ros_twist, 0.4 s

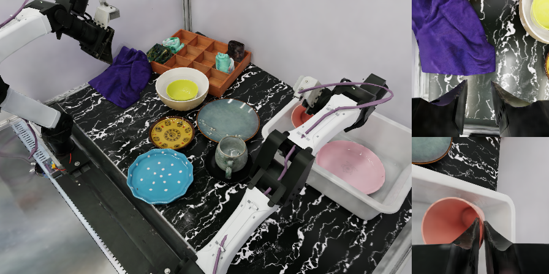R 577 -187 181, 25 86 -45, 75 12 65, 4. L 257 387 201, 66 7 -75, 10 -99 0, 30. Camera -109 -472 823, 45 48 -76, 73 -68 0

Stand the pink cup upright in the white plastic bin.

right_twist: {linear: {x: 0.001, y: 0.001, z: 0.001}, angular: {x: 0.00, y: -0.01, z: 0.00}}
right_gripper: {position: 0.000}
left_twist: {linear: {x: 0.000, y: 0.000, z: 0.000}, angular: {x: 0.00, y: 0.00, z: 0.00}}
left_gripper: {position: 0.030}
